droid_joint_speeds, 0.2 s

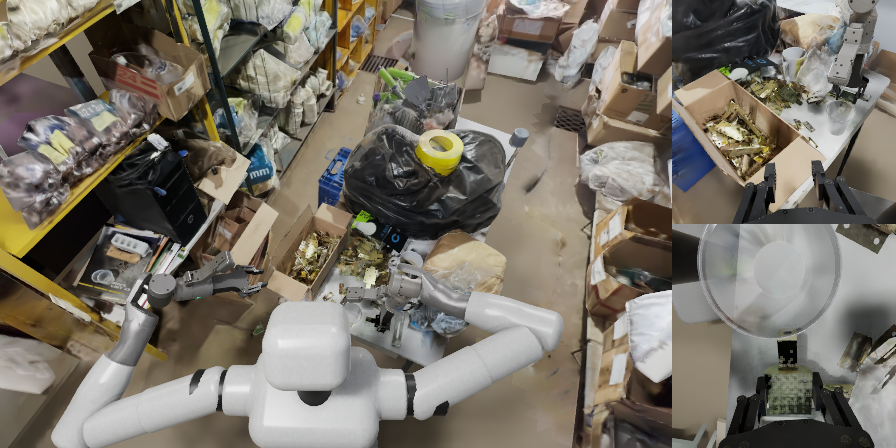R joints 117 64 -128 -130 52 60 40, 259 -185 31, -5 14 -99, 99 -15 -7, 40. L joints 57 70 -71 -132 -71 33 -52, 303 171 243, 35 -85 -40, -92 -38 0, 34. Camera -138 -31 1199, 55 0 -84, 2 -100 2

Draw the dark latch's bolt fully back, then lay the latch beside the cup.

[0.14, -0.10, -0.23, 0.02, 0.19, -0.09, -0.19, 1.00, 0.00, -0.04, -0.03, 0.01, 0.00, 0.03, -0.03, 0.50]
